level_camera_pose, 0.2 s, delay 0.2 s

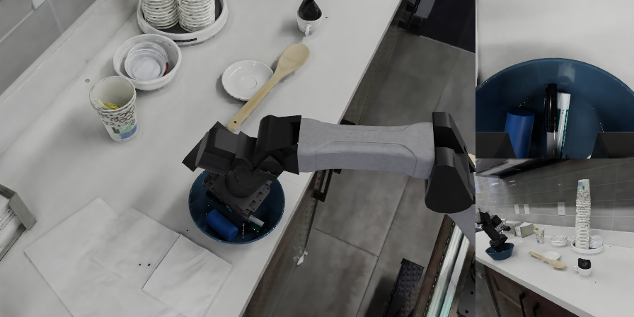R 11 858 460, -31 92 23, 57 -1 82, 23. Camera 895, 0 83 56, 100 0 0
R503715365469592523557499582023

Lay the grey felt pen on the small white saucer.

R502713365467592523557499582023
